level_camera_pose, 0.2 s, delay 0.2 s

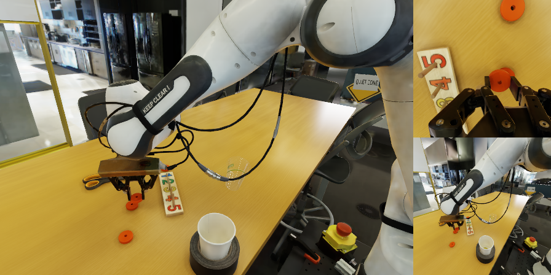R -191 465 525, 0 100 2, -99 0 -17, 37. Camera 516, 2 44 90, 100 -5 0
R452616381500600502401500483037

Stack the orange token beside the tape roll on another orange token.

R447622383500600500402500481000
